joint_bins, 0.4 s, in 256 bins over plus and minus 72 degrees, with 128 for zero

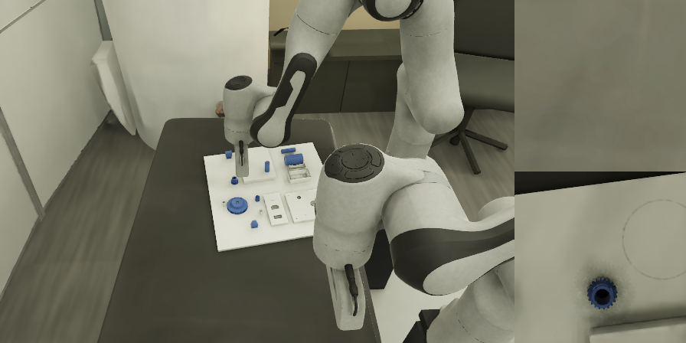R joints 0 18 -3 -141 4 159 36, 478 -285 89, 0 1 -100, 3 -100 -1, 44. L joints -1 -37 -1 -160 1 119 44, 318 245 304, -6 3 -100, -1 -100 -3, 77. Camera 469 584 919, -3 -71 -71, -100 4 0

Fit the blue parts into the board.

128 128 128 128 128 128 128 147 128 128 128 128 128 128 128 253
